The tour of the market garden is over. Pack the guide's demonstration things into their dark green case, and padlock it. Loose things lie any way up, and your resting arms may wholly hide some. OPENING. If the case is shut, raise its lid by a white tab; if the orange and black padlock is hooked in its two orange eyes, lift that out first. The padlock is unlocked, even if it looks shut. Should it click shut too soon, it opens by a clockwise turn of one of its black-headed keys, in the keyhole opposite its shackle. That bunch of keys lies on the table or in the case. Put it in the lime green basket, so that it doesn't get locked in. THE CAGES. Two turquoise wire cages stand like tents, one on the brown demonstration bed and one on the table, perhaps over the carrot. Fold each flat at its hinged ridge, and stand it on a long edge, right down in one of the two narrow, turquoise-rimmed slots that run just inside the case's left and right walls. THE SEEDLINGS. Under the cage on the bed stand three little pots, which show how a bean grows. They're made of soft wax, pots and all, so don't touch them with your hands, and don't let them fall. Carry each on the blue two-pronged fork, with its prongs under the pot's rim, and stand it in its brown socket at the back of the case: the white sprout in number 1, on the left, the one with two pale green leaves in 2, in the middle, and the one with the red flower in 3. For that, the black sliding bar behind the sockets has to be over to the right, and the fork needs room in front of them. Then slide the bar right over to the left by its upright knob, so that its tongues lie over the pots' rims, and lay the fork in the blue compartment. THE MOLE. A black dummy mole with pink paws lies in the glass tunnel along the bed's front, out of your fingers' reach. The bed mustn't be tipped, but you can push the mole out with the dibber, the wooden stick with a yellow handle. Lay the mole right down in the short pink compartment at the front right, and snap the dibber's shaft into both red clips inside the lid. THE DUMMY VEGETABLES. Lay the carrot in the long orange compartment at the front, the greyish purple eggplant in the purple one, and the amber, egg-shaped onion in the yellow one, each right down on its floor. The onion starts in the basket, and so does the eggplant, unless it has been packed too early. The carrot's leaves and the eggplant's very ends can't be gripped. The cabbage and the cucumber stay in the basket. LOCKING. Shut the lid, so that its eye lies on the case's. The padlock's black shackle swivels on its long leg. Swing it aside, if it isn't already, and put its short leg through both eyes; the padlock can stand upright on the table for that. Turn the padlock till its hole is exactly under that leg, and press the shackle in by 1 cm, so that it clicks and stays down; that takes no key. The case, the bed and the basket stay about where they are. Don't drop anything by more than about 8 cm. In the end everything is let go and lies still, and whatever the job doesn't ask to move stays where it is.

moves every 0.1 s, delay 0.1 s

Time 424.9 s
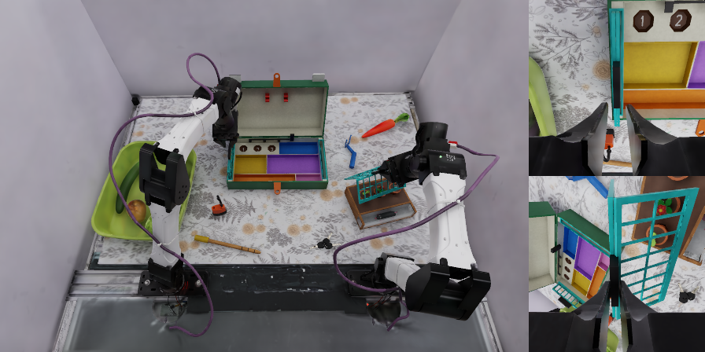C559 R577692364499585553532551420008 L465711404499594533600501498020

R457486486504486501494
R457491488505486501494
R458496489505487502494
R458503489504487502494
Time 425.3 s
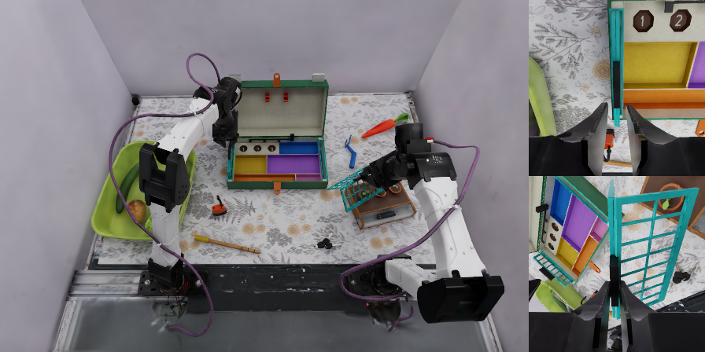C559 R565690360490585552545550426008 L465711404499594533600501498020

R458507490504487503494
R471501497505492503494
R471498500507493503494
R468498501508492504494
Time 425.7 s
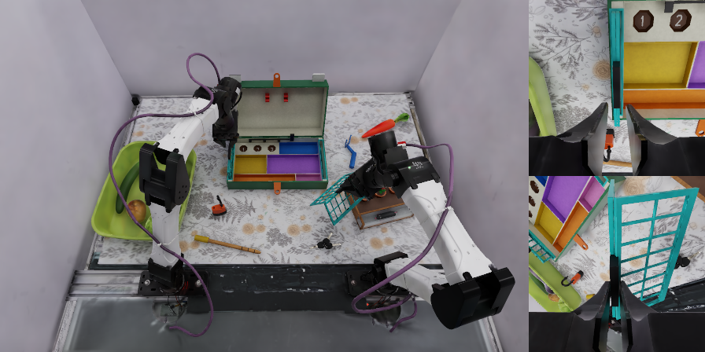C559 R551695354481586547558548434008 L465711404499594533600501498020

R459502498507488504494
R468500499506491504494
R469502502506493504494
R467507502506493504494
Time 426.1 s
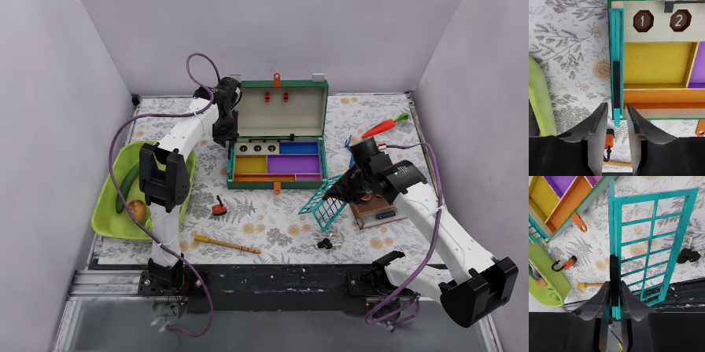C559 R541697351475585545566550443008 L465711404499594533600501498020

R460514499505489504494
R468509501504492504494
R471510505505494505494
R470513505506494506494
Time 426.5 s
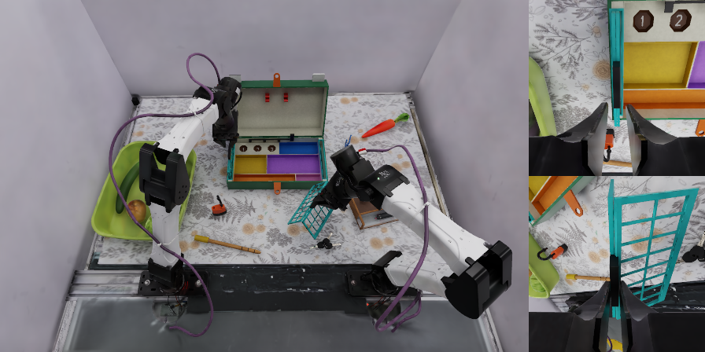C559 R532703349470586542572549451008 L465711404499594533600501498020

R465522501505492506494
R472515503505494505494
R472513505505495506494
R473509507506495507494
